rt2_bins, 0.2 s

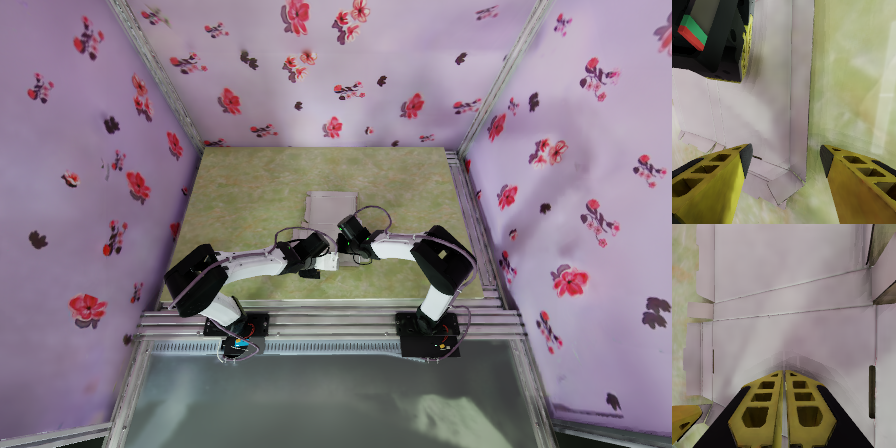R 283 -34 15, 42 36 -83, 1 -92 -39, 0. L 214 53 33, 38 -26 -89, -92 3 -40, 69. Camera -165 -5 951, 50 -1 -87, 0 -100 1

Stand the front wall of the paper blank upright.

0 128 128 128 128 128 128 255 130 127 129 128 127 128 63
